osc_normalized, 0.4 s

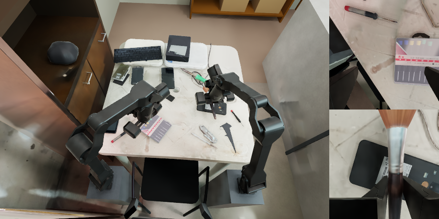R 402 -186 50, 19 3 -98, 16 -99 0, 14. L 221 151 136, -1 18 -98, 84 -54 -11, 86. Camera -116 45 866, 50 1 -87, 3 -100 0

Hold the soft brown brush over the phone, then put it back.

[0.160, 0.531, -0.010, 0.003, -0.003, -0.001, 0.91, 0.000, 0.000, 0.000, 0.000, 0.000, 0.000, -1.00]
